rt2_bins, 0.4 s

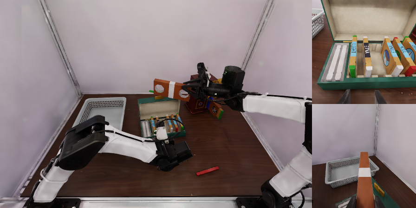R 376 -120 307, 33 94 -5, 95 -32 1, 21. L 274 -12 83, 93 10 -35, 12 -99 5, 31. Camera -176 10 659, 77 0 -63, 0 -100 0

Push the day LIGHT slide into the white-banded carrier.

0 128 128 128 128 128 128 255 135 129 124 127 128 129 168
